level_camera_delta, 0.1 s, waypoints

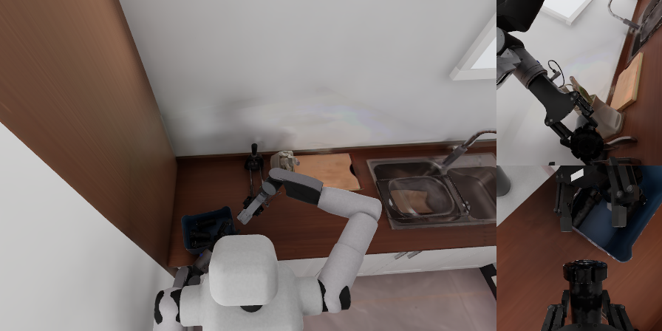R 5 1082 507, -33 94 3, -73 -28 63, 42. L -64 1088 430, 63 -10 77, 42 87 -24, 70. Camera 1281, 0 82 57, 100 0 0

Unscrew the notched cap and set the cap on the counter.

R508498498502499498458 L508504502499502504500
